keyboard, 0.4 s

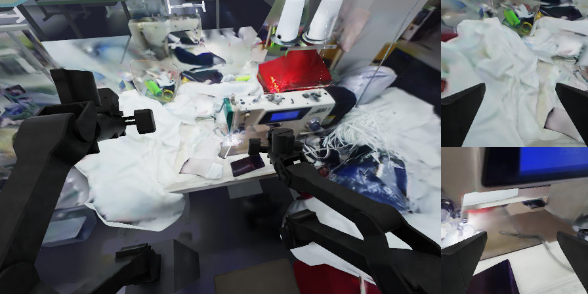R 197 510 401, 6 48 87, 100 1 -8, 86. L -276 348 342, -13 66 74, 99 0 17, 86. Camera 624, 0 81 59, 100 0 0

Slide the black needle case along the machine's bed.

R> d14 f14 w42 i4 e1
